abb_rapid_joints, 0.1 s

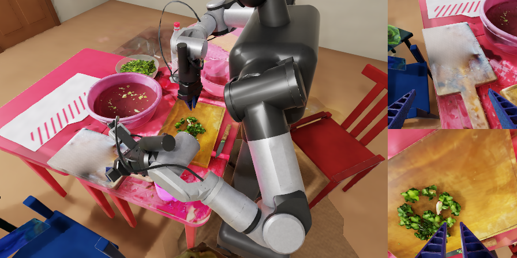R joints -74 -42 69 -116 -75 89 21, 263 -56 112, 1 0 -100, -36 -93 0, 20. L joints 24 37 28 -142 55 58 95, 349 332 204, 80 -18 -57, -24 -97 -3, 103. Camera -8 623 793, 24 -62 -75, -93 -37 1
T_ROB_R: MoveAbsJ [-74.4,-41.7,68.6,-116.3,-75.0,88.9,21.5], vmax, fine, tool0;
T_ROB_R: g_MoveTo 19.7;
T_ROB_L: MoveAbsJ [24.2,37.2,27.6,-142.0,54.9,58.3,95.4], vmax, fine, tool0;
T_ROB_L: g_MoveTo 103.4;

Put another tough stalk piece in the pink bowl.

T_ROB_R: MoveAbsJ [-73.6,-36.2,69.6,-110.5,-72.4,88.1,30.4], vmax, fine, tool0;
T_ROB_R: g_MoveTo 19.4;
